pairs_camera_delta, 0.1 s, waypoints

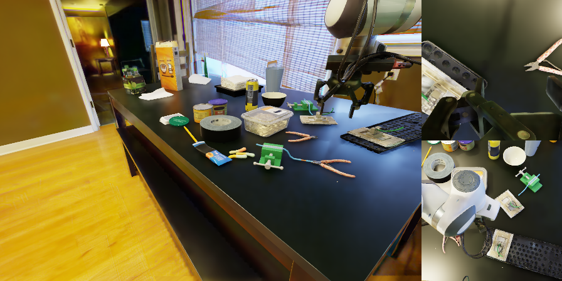R 385 -81 630, 3 88 47, -90 -18 40, 75. Camera 327, -5 -89 -45

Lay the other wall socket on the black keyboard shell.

position x=+9 y=-16 z=+39 rotation rx=-3.0 ry=-29.5 rz=-15.5 grip=-9
